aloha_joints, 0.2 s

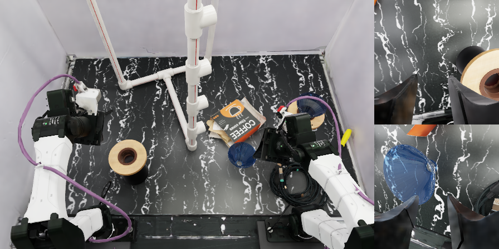R joints 11 58 37 -35 -16 21, 219 -201 110, 47 36 -80, 2 -92 -40, 38. L joints 9 64 62 -56 11 17, 248 327 191, 54 -10 -83, -17 -99 0, 40. Camera -171 20 976, 50 2 -86, 1 -100 -2
[0.165, 1.116, 1.077, -0.983, 0.184, 0.298, 0.44, 0.196, 1.020, 0.640, -0.619, -0.277, 0.371, 0.42]

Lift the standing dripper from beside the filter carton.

[0.165, 1.116, 1.077, -0.983, 0.184, 0.298, 0.45, 0.224, 1.058, 0.598, -0.522, -0.246, 0.415, 0.43]
